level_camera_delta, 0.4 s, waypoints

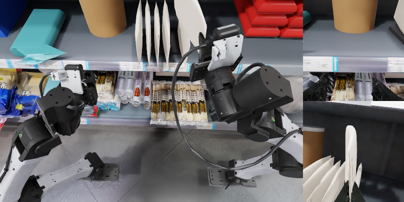R 114 296 346, -22 -17 96, 97 -12 21, 2. L -216 463 366, 4 18 98, 100 0 -4, 50. Camera 915, -1 86 51, 100 1 0

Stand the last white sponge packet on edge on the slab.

R466508552499508506498 L500500500500500500501
